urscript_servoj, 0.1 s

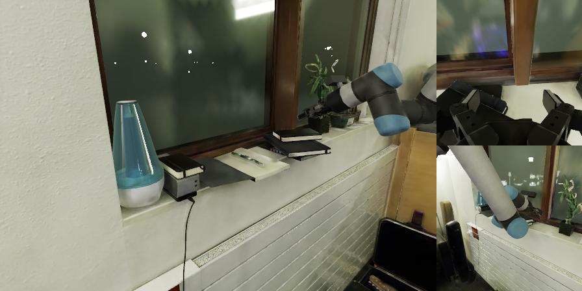R joints -204 -49 110 -208 -70 -9, 742 -92 104, 86 0 -52, -3 -100 -5, 85. Camera 239 743 288, 74 -60 -30, -64 -77 -2
servoj([-3.5643, -0.8589, 1.9269, -3.6229, -1.2136, -0.1654])
rq_move(0)

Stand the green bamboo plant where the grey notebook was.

servoj([-3.7859, -0.7393, 1.8326, -3.7060, -1.0031, -0.2736])
